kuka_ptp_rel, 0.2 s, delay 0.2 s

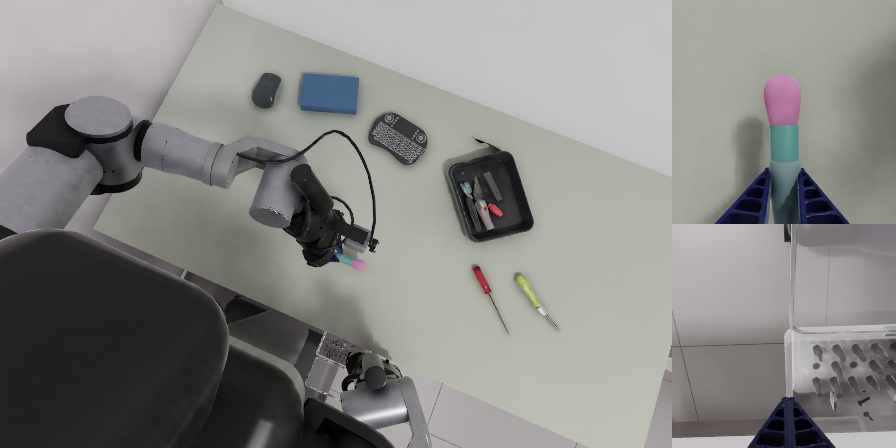R joints 35 -49 26 -132 -14 65 127, 58 -279 -41, 0 0 -100, 0 100 0, 2. L joints -67 26 -76 -92 76 56 100, 245 -119 57, -18 -49 -86, -98 0 20, 18. Camera 185 -142 885, 15 7 -99, 39 -92 0

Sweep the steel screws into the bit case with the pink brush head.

R: PTP_REL {A1 2.48, A2 -0.25, A3 0.01, A4 -0.45, A5 1.44, A6 -1.69, A7 0.07}
R: GRIP(0.0)
L: PTP_REL {A1 0.70, A2 0.20, A3 -1.76, A4 -2.57, A5 -5.90, A6 -1.64, A7 -3.17}
L: GRIP(0.0)
